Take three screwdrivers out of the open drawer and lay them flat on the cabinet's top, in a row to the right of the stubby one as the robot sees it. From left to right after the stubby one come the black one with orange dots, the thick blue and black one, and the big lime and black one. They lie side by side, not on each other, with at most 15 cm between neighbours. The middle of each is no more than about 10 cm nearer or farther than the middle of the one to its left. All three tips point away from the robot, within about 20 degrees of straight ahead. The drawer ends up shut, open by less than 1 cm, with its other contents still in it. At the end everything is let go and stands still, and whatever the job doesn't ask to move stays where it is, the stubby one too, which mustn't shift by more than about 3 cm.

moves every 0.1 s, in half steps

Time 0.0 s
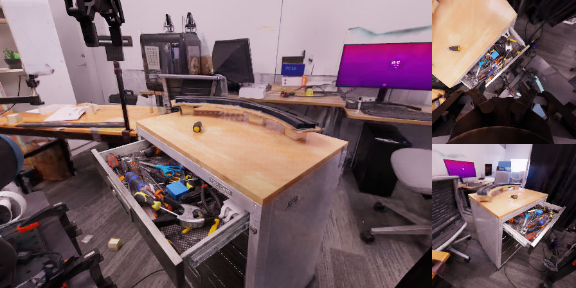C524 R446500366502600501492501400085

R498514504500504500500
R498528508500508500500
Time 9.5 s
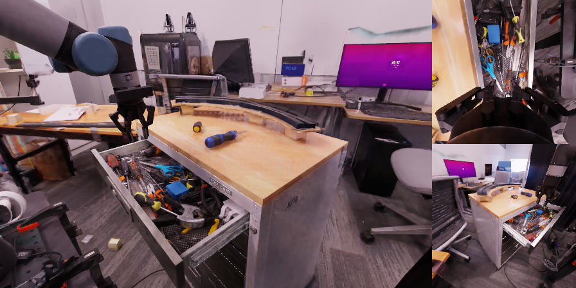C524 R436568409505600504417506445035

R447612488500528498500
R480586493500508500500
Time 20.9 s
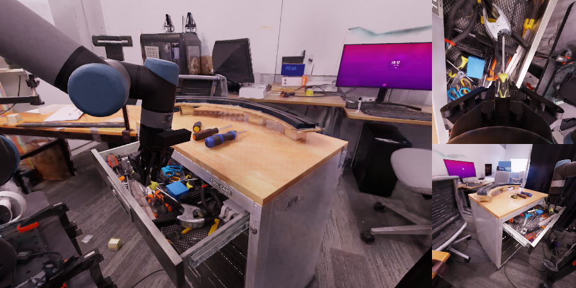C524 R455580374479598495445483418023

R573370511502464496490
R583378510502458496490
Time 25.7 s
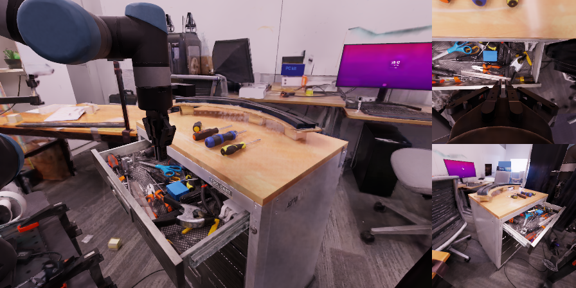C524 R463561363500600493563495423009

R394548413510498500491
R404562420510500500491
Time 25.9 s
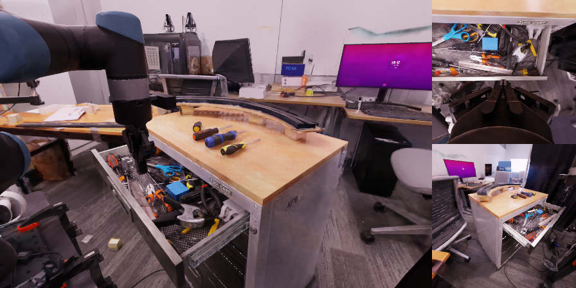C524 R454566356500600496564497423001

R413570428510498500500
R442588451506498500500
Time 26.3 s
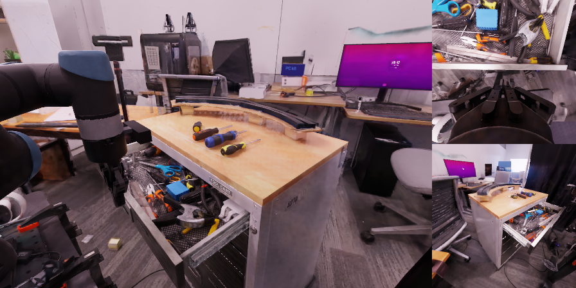C524 R444582347500600499564499423001

R500598500
R514566509
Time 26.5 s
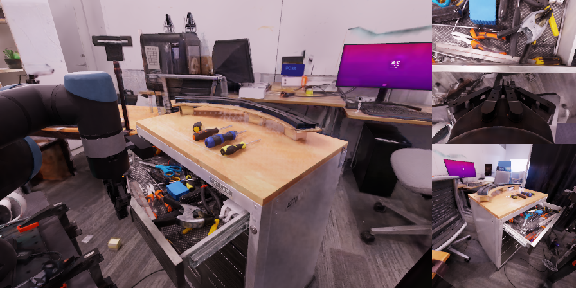C524 R444590348500600499564499423001

R519536515
R515508513
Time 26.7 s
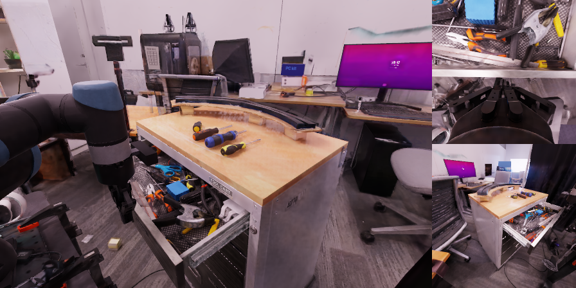C524 R446593349500600499564500423001

R506502506
hold
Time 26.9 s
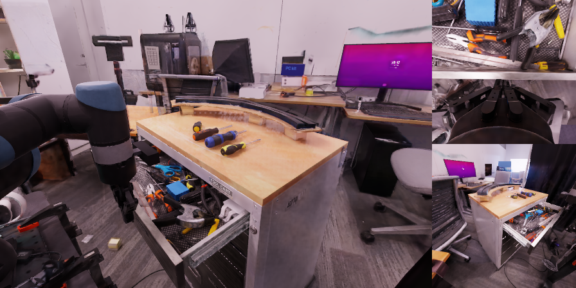C524 R446593349500600499564500423001

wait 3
R504500502
R506500504
R508498506502500500499
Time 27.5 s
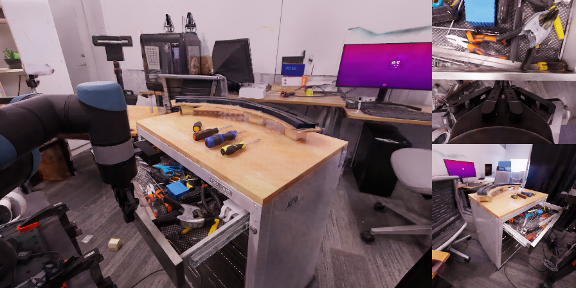C524 R447593350500600499564500423001

R510498508
R512498509504500498499
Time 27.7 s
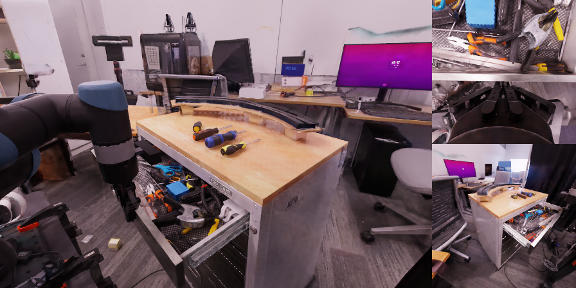C524 R447593350500600500564500423001

R514500509
R519498513506500494499
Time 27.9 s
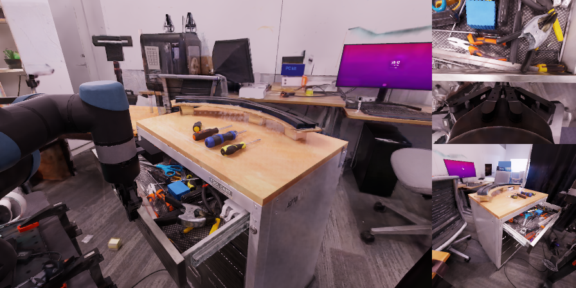C524 R448593351501600501564500423001

R523500517506500492499
R531500523509502488499
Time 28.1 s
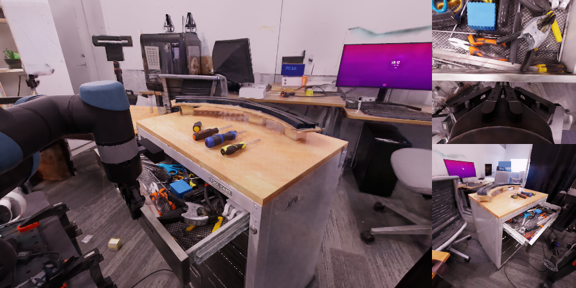C524 R450593352503600503564500423001

R535502526511500487499
R542502534515500483499
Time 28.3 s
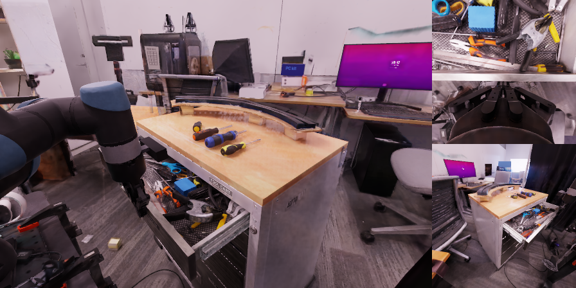C524 R454593355507599507564500423001

R544502538515500481499
R550502542517502479499
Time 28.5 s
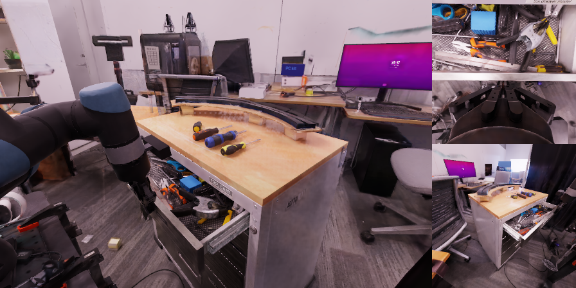C524 R458593358513598511564500423001

R550502542519500479499
R554504546519500477499
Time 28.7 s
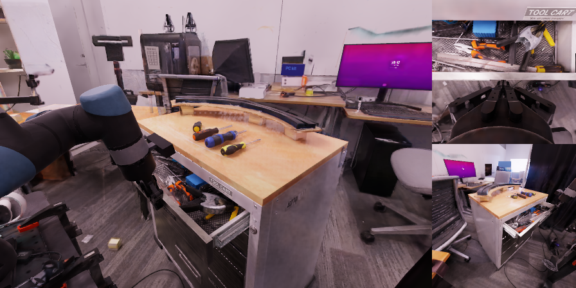C524 R462593362520596517564500423001

R552504546519500477499
R554504546519500477499
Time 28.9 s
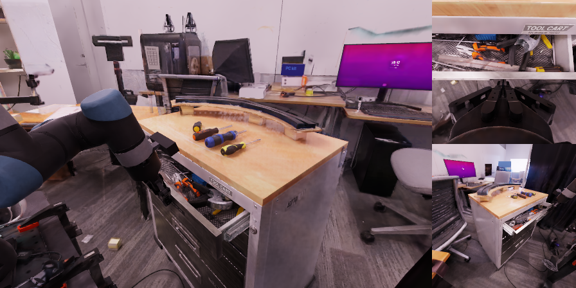C524 R467594366527594522564500423001

R552502544519500479499
R552502544519500477499
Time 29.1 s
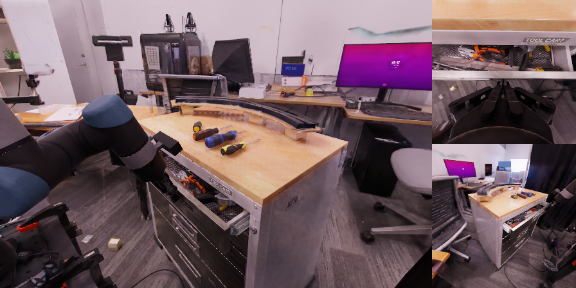C524 R472594370533590528564500423001

R552502544519500477499
R552502544517500479499
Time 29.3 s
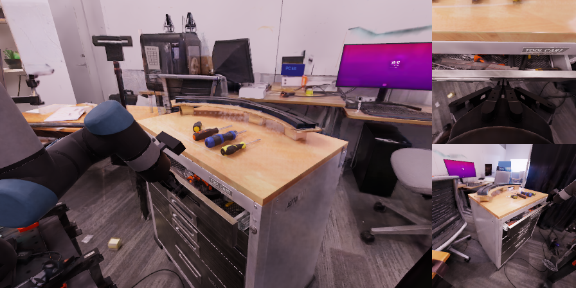C524 R476594374540586533564500423001

R552502544515500483499
R544500538508500492499
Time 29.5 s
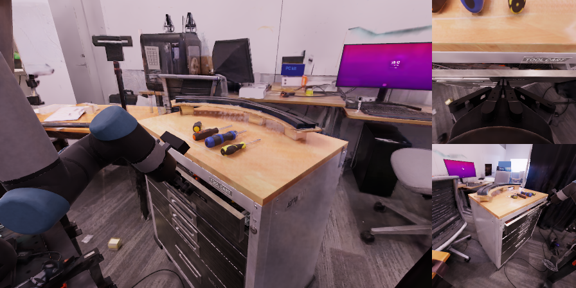C524 R481594377544582536564500423001

R538500532
R525500521
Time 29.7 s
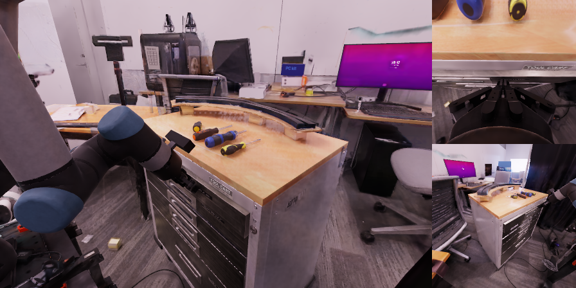C524 R484594380544582537564500423001

R517500515
R506500508
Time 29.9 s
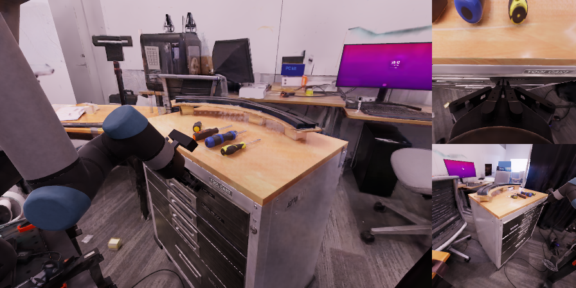C524 R485594381544582537564500423001

R504500504
hold
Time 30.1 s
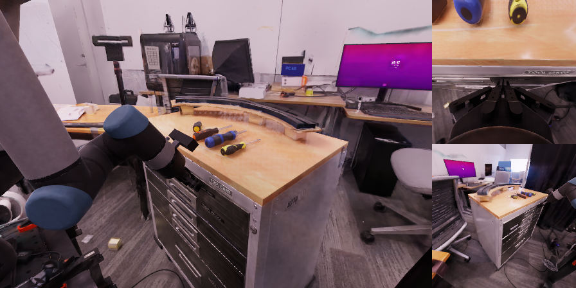C524 R485594381544582537564500423001

hold
R494496496
R485492489
R469472473498500504528
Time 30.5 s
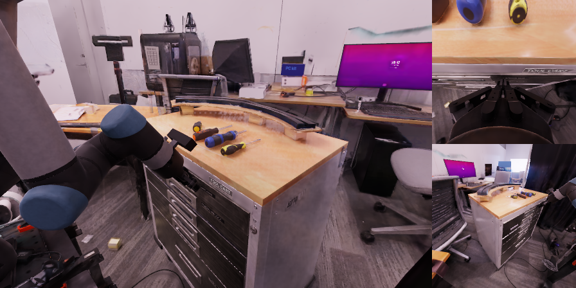C524 R484593380544582537564500423002

R456454464494500506528
R452434458490500510540
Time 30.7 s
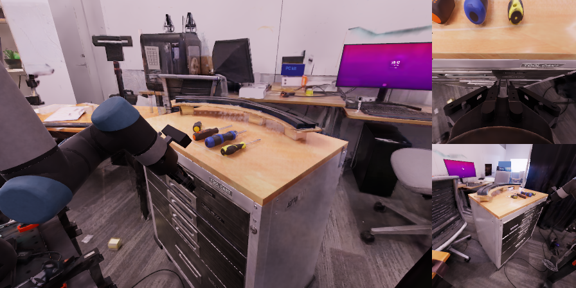C524 R479589377541584535564501423020

R454430460489498513540
R469444471490500510540
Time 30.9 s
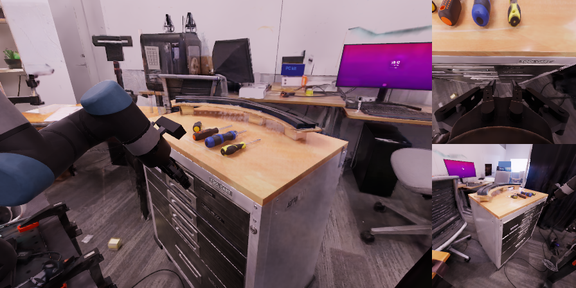C524 R475583373538587532564501423043

R479462481492500506540
R494484490496500502536
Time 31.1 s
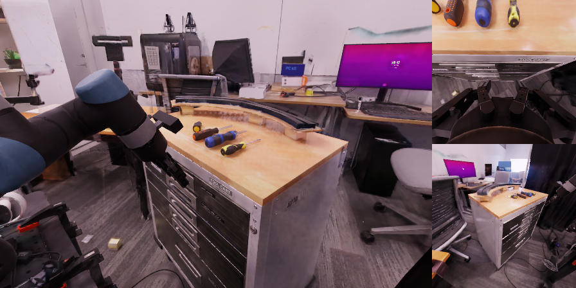C524 R474580372536588531564500423066

R498490494498500500525
R502498498500500500513
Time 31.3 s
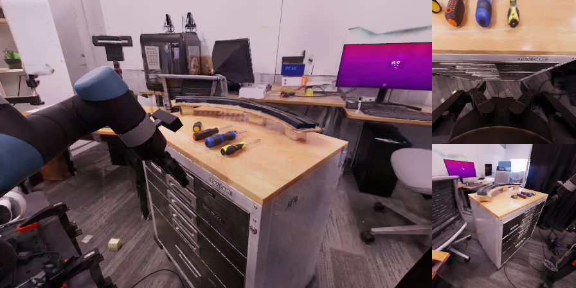C524 R474580372536588530564500423084

hold
hold
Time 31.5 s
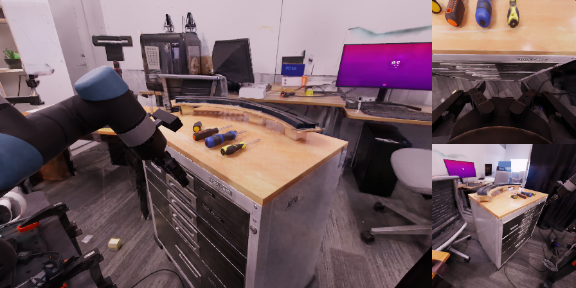C524 R474580372536588530564500423085

hold
hold
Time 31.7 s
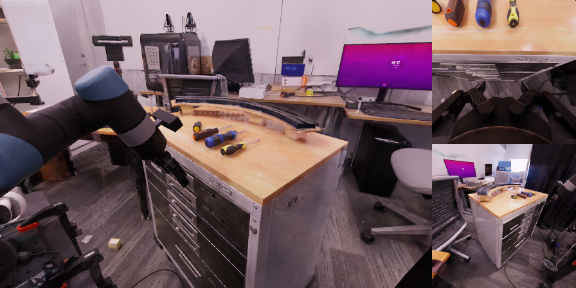C524 R474580372536588530564500423085

hold
hold
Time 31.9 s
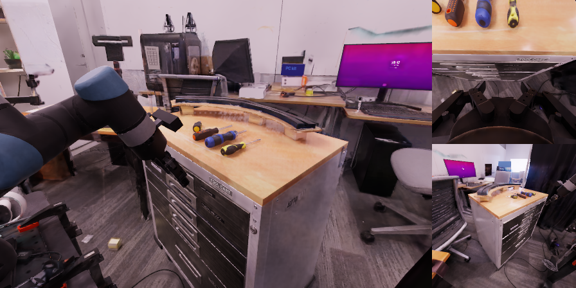C524 R474580372536588530564500423085

hold
hold
